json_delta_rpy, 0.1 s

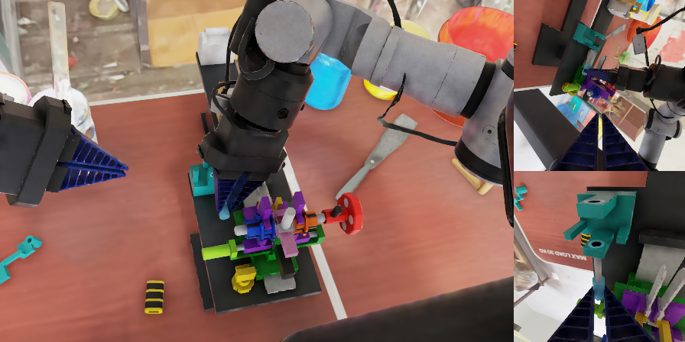R 368 59 205, -24 34 -91, -3 -94 -34, 14. L 373 197 342, 2 -82 -57, 44 -50 74, 7. Camera 38 198 856, 49 -26 -83, -28 -95 14

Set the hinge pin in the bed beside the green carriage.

{"right": {"position": {"x": 1.8, "y": -0.1, "z": 0.1}, "grip": 0.00}}
